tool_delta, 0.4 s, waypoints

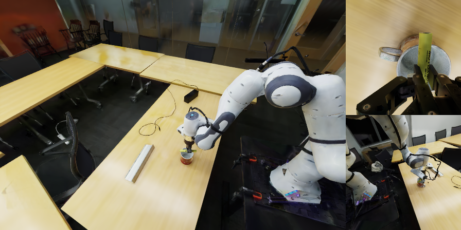R 96 861 520, 1 100 0, -3 0 -100, 15. Camera 978, -1 70 71, 100 1 0

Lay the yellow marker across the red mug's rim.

R494503508500500500485
